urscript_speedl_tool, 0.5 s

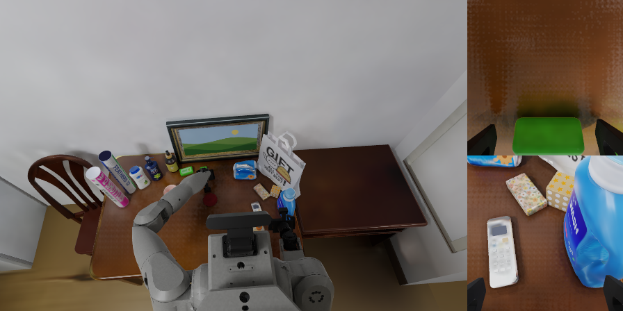R 220 1298 463, -7 63 77, 100 2 7, 89. L -211 1459 800, -8 91 42, -97 1 -23, 74. Camera 1476, -1 83 55, 100 2 0

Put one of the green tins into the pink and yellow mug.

speedl(in_tool([0.000, 0.000, 0.000, 0.00, 0.00, 0.00]), a=5) # right
rq_move(2) # right
speedl(in_tool([0.002, 0.005, 0.004, -0.01, 0.00, 0.00]), a=5) # left
rq_move(160) # left
